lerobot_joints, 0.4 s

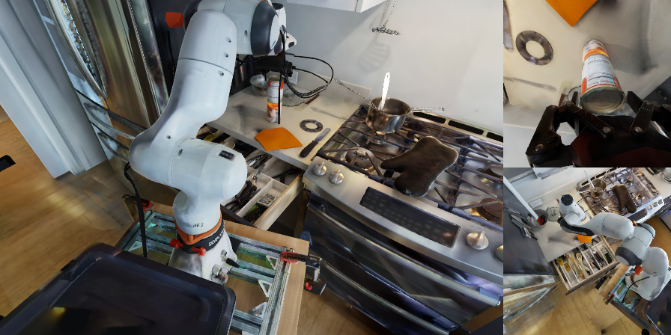R joints -3 37 4 -83 -3 141 1, 807 2 202, 34 0 -94, 0 100 0, 88. Camera -344 -251 706, 71 23 -67, 31 -95 0
{"j1.pos": -2.9, "j2.pos": 37.2, "j3.pos": 3.7, "j4.pos": -83.1, "j5.pos": -3.1, "j6.pos": 141.3, "j7.pos": 0.8, "grip.pos": 100}

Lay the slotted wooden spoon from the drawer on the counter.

{"j1.pos": 2.0, "j2.pos": 23.1, "j3.pos": 1.9, "j4.pos": -101.8, "j5.pos": -4.3, "j6.pos": 140.5, "j7.pos": 15.0, "grip.pos": 100}
